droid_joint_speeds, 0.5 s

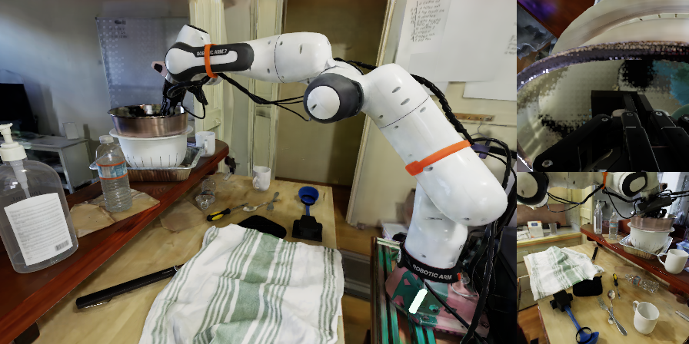R joints 3 44 -14 -53 16 124 -62, 871 -63 327, 49 2 -87, -67 64 -36, 10. Camera 208 629 519, 35 -86 -38, -92 -39 4

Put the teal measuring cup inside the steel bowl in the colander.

[0.00, -0.01, 0.00, -0.02, 0.00, 0.01, 0.00, 1.00]
